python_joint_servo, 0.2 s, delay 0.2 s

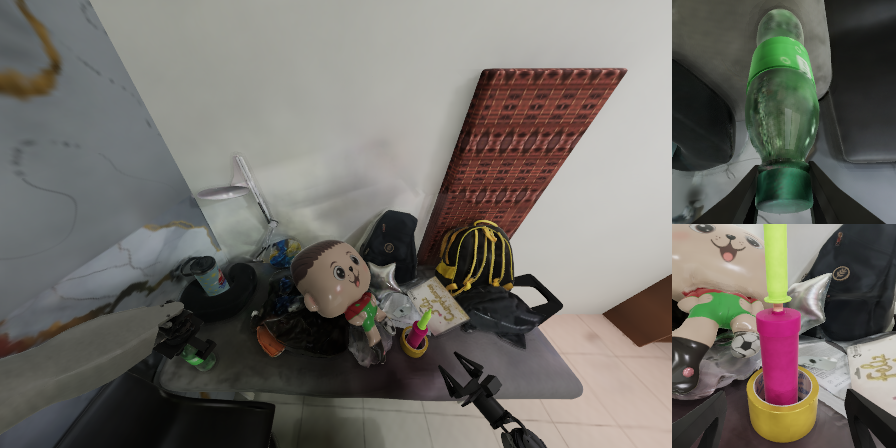R joints 33 -7 -19 97 -17 22 48, 364 -312 135, 87 49 -1, 49 -87 0, 75. L joints 4 88 -38 -114 -35 21 68, 388 539 237, 10 41 -91, -95 31 3, 30. Torso joints -69. Base. Camera 153 60 878, 79 1 -61, 0 -100 0
right.servo_j([0.581, -0.126, -0.328, 1.694, -0.289, 0.385, 0.840])
right.gripper.move(0.075)
left.servo_j([0.074, 1.542, -0.656, -1.996, -0.611, 0.365, 1.190])
left.gripper.move(0.030)
torso.move(-0.069)
base.move(0.000, 0.000, 0.000)

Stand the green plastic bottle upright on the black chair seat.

right.gripper.move(0.076)
left.servo_j([0.072, 1.542, -0.656, -1.993, -0.613, 0.365, 1.187])
left.gripper.move(0.062)
